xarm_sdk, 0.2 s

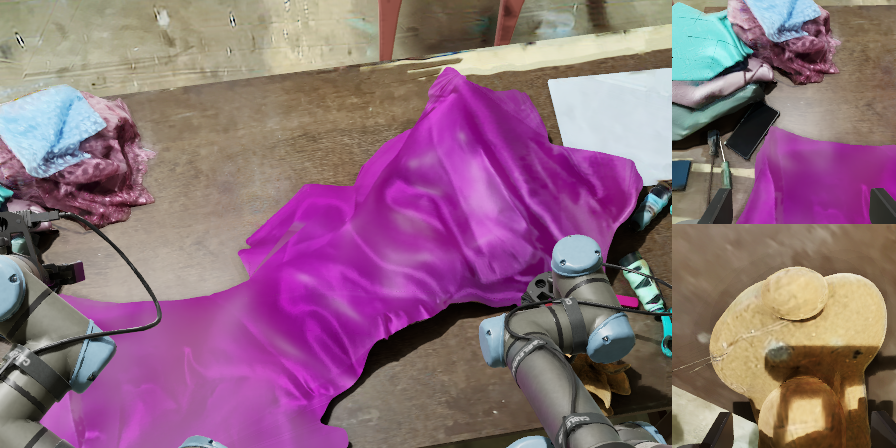R 206 -474 69, -23 -14 -96, 52 -86 0, 87. L 372 365 445, 50 3 -87, -1 -100 -3, 87. Camera -308 68 1720, 47 -10 -88, -20 -98 0
right.set_servo_cartesian([205.9, -474.4, 68.7, -180.0, 15.3, 31.0])
right.set_gripper_position(849)
left.set_servo_cartesian([372.0, 365.4, 444.6, -177.8, -29.7, -1.5])
left.set_gripper_position(848)

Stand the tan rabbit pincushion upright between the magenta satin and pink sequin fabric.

right.set_servo_cartesian([204.6, -475.4, 65.8, -180.0, 15.4, 31.1])
